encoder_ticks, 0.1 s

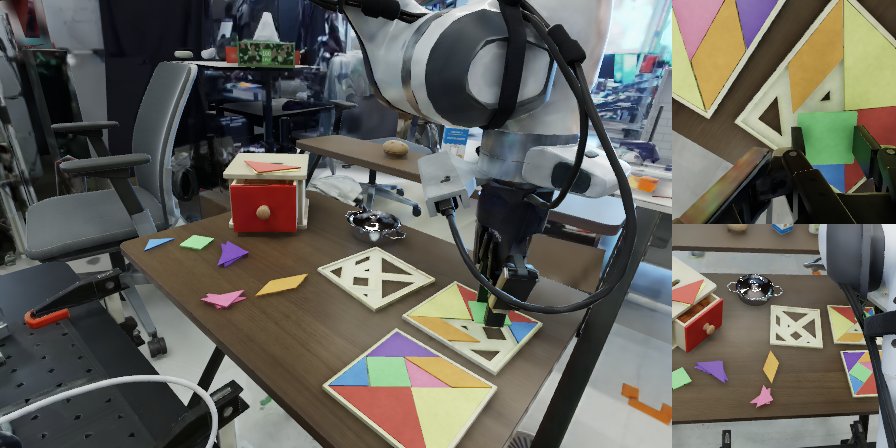R joints -2 51 -19 -91 22 140 21, 662 -211 41, 2 0 -100, 78 63 1, 41. Camera 249 -348 318, 65 64 -41, 71 -70 4
2030,2625,1835,1017,2294,3642,2288,41

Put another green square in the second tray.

2008,2663,1845,1077,2278,3611,2241,2
